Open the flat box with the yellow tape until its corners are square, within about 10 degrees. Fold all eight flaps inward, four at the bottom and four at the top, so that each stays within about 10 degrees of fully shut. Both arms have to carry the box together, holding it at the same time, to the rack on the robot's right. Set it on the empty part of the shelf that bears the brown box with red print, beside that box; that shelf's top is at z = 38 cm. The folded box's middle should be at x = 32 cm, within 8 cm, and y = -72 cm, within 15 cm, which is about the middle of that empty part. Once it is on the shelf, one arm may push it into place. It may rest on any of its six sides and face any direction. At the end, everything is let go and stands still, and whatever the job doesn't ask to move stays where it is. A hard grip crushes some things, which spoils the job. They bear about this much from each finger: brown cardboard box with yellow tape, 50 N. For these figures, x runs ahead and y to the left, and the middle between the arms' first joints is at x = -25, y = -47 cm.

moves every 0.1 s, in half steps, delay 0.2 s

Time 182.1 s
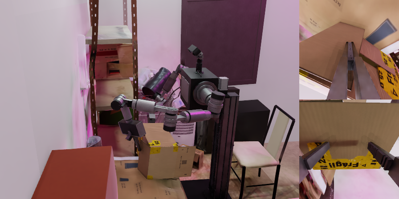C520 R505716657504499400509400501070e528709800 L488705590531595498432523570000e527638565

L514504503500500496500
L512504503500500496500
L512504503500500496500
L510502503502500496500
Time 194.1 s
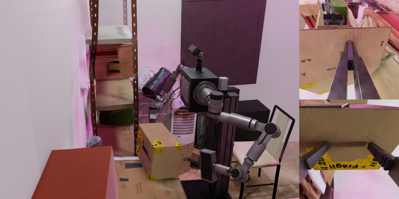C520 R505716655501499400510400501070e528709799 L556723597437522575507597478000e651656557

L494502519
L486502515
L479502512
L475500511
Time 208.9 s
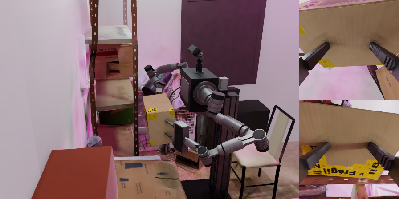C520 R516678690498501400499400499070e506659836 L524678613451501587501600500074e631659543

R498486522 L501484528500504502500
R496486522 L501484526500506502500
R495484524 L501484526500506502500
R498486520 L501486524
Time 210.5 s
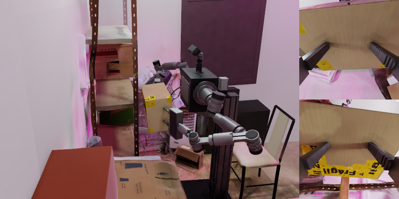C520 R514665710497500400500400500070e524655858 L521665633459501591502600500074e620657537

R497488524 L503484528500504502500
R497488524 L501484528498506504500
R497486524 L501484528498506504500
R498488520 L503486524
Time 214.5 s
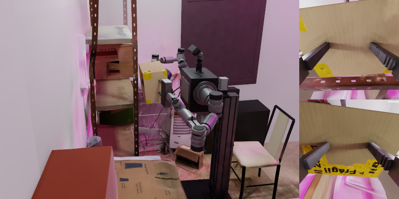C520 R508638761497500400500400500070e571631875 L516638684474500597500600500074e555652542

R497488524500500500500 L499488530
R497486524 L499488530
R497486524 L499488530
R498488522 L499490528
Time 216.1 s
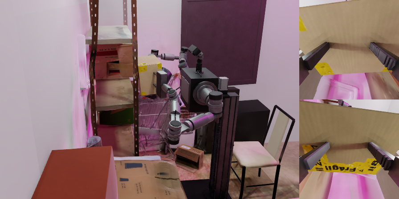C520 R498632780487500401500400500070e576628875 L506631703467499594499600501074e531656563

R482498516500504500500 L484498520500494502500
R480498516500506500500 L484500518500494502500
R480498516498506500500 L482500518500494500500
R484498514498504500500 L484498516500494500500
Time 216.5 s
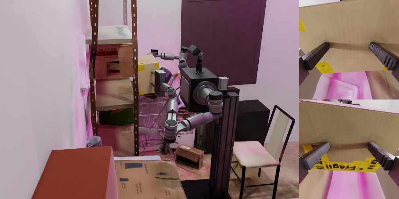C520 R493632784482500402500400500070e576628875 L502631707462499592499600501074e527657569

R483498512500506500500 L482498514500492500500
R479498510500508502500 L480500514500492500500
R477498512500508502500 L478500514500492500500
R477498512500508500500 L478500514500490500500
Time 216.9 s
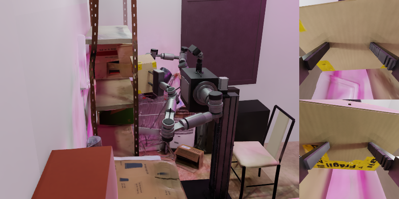C520 R489632787477500403500400500070e576628875 L498630709457499590499600501074e524658574

R477498512500508500500 L478500514500490500500
R477498512500508500500 L478500514500492500500
R477500510500508500500 L478500514500492500500
R485500506 L489502509
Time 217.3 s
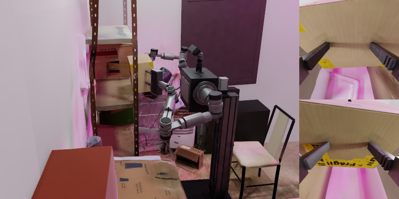C520 R484631790471500404500400500070e576628875 L492630712450499587499600501074e521659580

R486498502500504500500 L487502507500494502500
R478500502500508500500 L479502506500488500500
R474500503500512502500 L475502505500486500500e489490525
R474500503498512502500 L475500505500488500500e490490523
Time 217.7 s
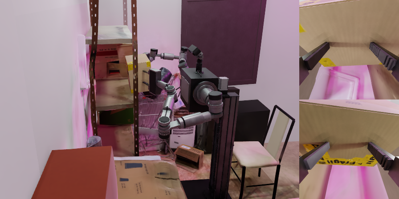C520 R479632791465501407500400500070e576628875 L486631713443499582499600501074e519659585

R474500503500510500500 L476500503500488500500
R478500502500508500500 L481502504500490500500
R478500500500510500500 L480502502500490500500
R474500497500512500500 L476502499500488500500
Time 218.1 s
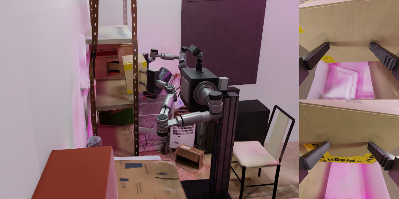C520 R473632792457500410500400500070e577628874 L481631713435499576499600501074e517658590

R474500495500514502500e502510502 L476500499500486500500
R474500495500514500500e502510502 L476500499500486500500
R472498497500512502500 L474502499500486502500
R482498498500508502500 L484502500500492502500
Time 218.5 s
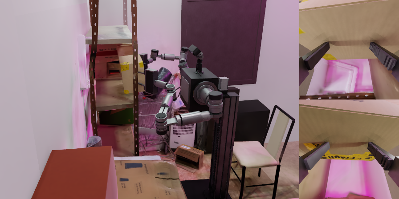C520 R468633792449501414499400500070e577628875 L476632712428500570500600501074e516658594

R484500496500508500500 L486500501500492500500
R476500495500510500500 L478502498500488500500
R472500495500512500500 L476502499500488500500
R472502495500512500500 L474502499500488500500
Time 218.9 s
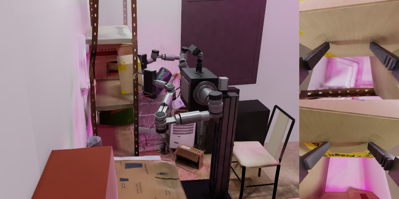C520 R462632792441500419500400500070e577629875 L471632712422499563499600501074e515658599

R474502497500514500500 L474500499500486500500
R484500496500508500500 L486500501498492500500
R484500496500508502500 L486500501498492500500
R476500495500510500500 L478500498500488500500
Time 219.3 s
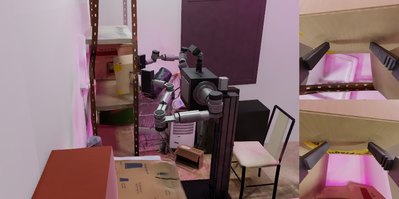C520 R458633791435500424500400500070e575629875 L466632711417500556500600501074e514657604

R476500495500510500500 L478502500500488500500
R478502496500510502500 L480502500500490502500
R480502496500510500500 L482502500500490502500
R482500496500508500500 L484500500500490500500
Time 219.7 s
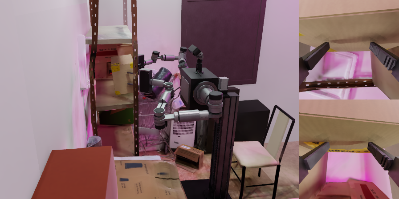C520 R453633791429499429501400500070e574628875 L461633710413500549500600501074e514656608

R486500497500506500500 L490500501500494500500
R490506497500506500500 L492504501500496500500
R490508497 L492508501500496500500
R490508497500504500500 L492508501500496500500
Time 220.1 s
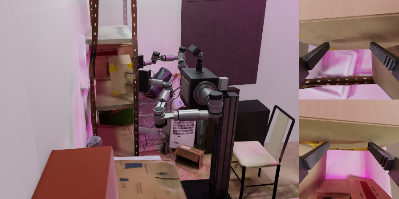C520 R450633791425499434501400500070e572628875 L458633710410500544500600501074e514656611

R492508497 L492506501500496500500
R494506497500502500500 L494506501
R494504497500504500500 L496506502500498500500
R494506497 L496506502500496500500
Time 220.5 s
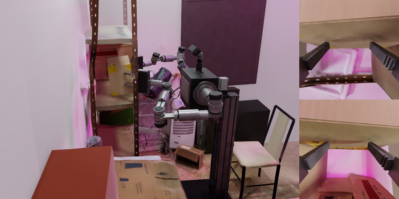C520 R448635790423499436501400500070e570628875 L456635710409500540500600500074e514656613

R494506497 L496504502
R494504497500502500500 L498504502
R496504498 L498504502500498500500
R496506500 L496504502
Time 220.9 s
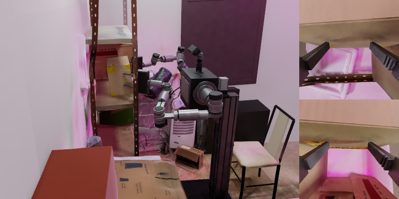C520 R447636790422499437501400500070e569628875 L455635709408499539499600500074e514657614

R496504498500502500500 L498504502
R496502498 L498504502500498500500
R496506498 L496504502
R496504498500502500500 L498506502
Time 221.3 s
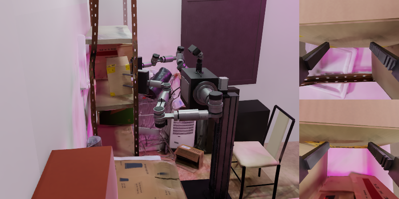C520 R446636790421499439501400500070e568627875 L454636709407499537499600500074e514657615

R496504498 L498506502500498500500
R496506498 L496504502
R496504498500502500500 L498504502500498500500
R498504498 L498504502
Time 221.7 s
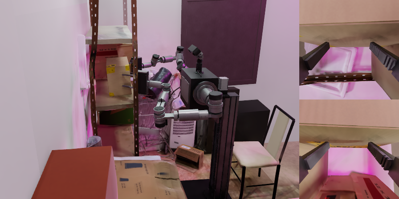C520 R445637790420499440501400500070e567627874 L453636709406499535499600500074e514657616

hold
hold
hold
hold
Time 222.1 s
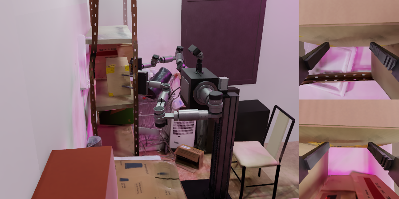C520 R444637790420499441501400500070e567627874 L453637709406499535499600500074e514657616

R497500510500504500521 L503502490500496500518
R496500520500510500521 L502502480500492500518
R496500522500510500512 L503500476500490500510
R496500518500506500500 L502500482500492500500
R505498511 L507500491
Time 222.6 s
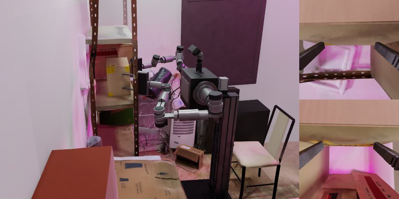C520 R444638792418500443500400500091e568626874 L454638707405500531500600500092e514658617

R511498507500502500500 L515500496
R513496507 L516498498
R513498507 L514498498
R512498505500502500500 L512500497500498500500
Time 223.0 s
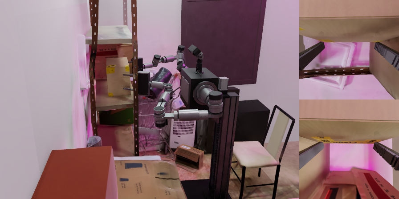C520 R446638793417500444500400500091e571625874 L456638706405500530500600500092e514658618

R510498505 L510500497
R510500505 L510500497
R508498505 L508500497
R508498505500502502500 L508498499500498500500
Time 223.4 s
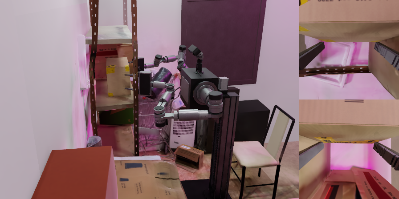C520 R449638794416500445500400500091e574625874 L459638706404500529500600501092e515658619

R506498505 L506498497
R506496503 L506500499
R506498503 L506500499
R504500504 L506498497
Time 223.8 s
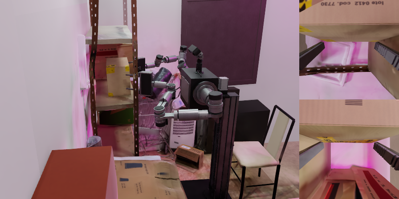C520 R451638795416500445501400500091e576626874 L460638706404500529500600501092e515658620

R504498504 L504500496
R506498503 L504500498
R504498504500502500500 L506498499500498500500
R504498504 L506498497
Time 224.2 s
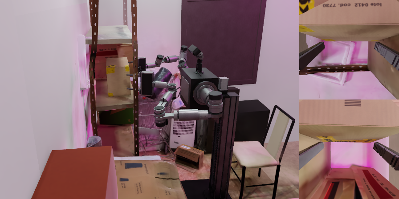C520 R452638795416500446501400500091e577626874 L462638705404500528500600501092e515658620

R504500504 L504500498
R504498502 L504500498
R506498503 L506500497
R506500505 L506500497
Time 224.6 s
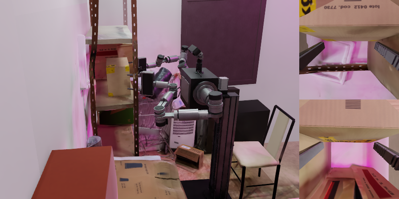C520 R453638795416500446501400499091e578625874 L463638705404500528500600501092e515658621

R502498504
hold
hold
hold
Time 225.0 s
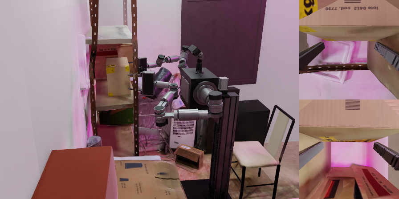C520 R453638796416500446501400500091e579625874 L464638705404500528500600501092e515658621

hold
hold
hold
hold
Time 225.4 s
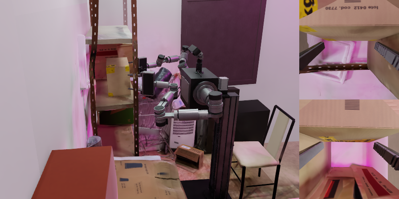C520 R453638796416500446501400500091e580625874 L463638705404500528500600501092e515658621

hold
hold
hold
hold
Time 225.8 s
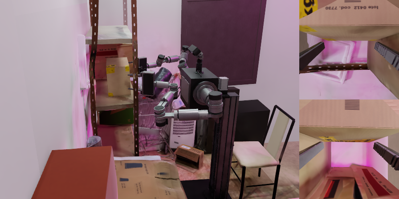C520 R453638796416500446501400500091e580625874 L463638705404500528500600501092e515658621

hold
hold
hold
hold
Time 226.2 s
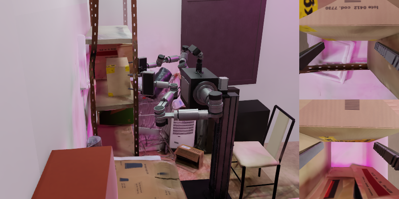C520 R453638796416500446501400500091e580625874 L463638705404500528500600501092e515658621

done
